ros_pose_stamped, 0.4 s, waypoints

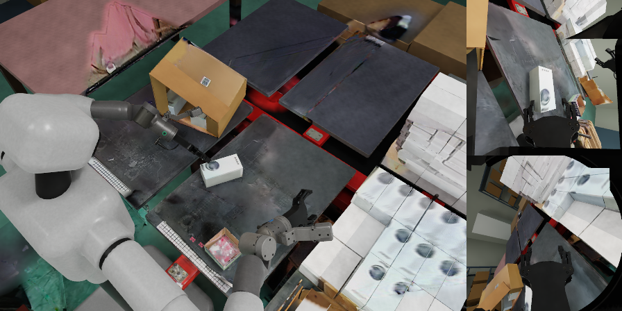R 486 -395 207, 92 -7 -38, -34 -60 -73, 72. L 452 14 92, 30 -77 -56, -34 -64 69, 72. Camera -46 -560 1176, 43 38 -82, 67 -75 0
right_pose: {position: {x: 0.4856, y: -0.3947, z: 0.2067}, orientation: {x: -0.733, y: 0.390, z: -0.510, w: 0.223}}
right_gripper: {position: 0.0718}
left_pose: {position: {x: 0.4524, y: 0.0138, z: 0.0918}, orientation: {x: 0.879, y: -0.090, z: 0.214, w: 0.417}}
left_gripper: {position: 0.0716}

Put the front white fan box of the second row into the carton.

right_pose: {position: {x: 0.4858, y: -0.3946, z: 0.2069}, orientation: {x: -0.733, y: 0.390, z: -0.511, w: 0.224}}
right_gripper: {position: 0.0724}
left_pose: {position: {x: 0.4439, y: -0.0053, z: 0.0927}, orientation: {x: 0.906, y: -0.181, z: 0.319, w: 0.209}}
left_gripper: {position: 0.0724}
